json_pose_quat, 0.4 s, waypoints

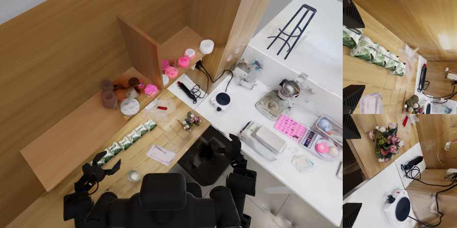R 383 -339 154, 80 23 -56, 28 -96 1, 108. L 287 308 136, 77 -45 -45, -49 -87 2, 99. Camera 64 -39 1214, 41 0 -91, -2 -100 -1
{"right": {"position": [0.383, -0.339, 0.154], "rotation": [0.063, -0.873, -0.128, -0.466], "gripper": 0.108}, "left": {"position": [0.287, 0.308, 0.136], "rotation": [0.141, 0.827, -0.210, 0.503], "gripper": 0.099}}

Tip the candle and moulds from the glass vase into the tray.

{"left": {"position": [0.212, 0.279, 0.122], "rotation": [0.217, 0.766, -0.278, 0.538], "gripper": 0.092}}
